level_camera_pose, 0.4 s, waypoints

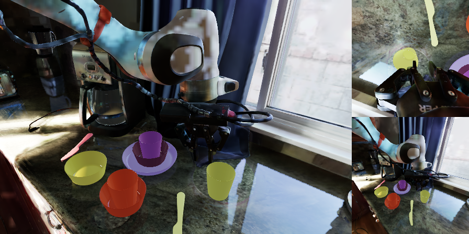R 77 354 450, 12 99 -5, -93 13 35, 35. Camera 481, 1 47 88, 100 -1 0
R519589362512599495407513535035

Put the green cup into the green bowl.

R522591364512599495407513535034
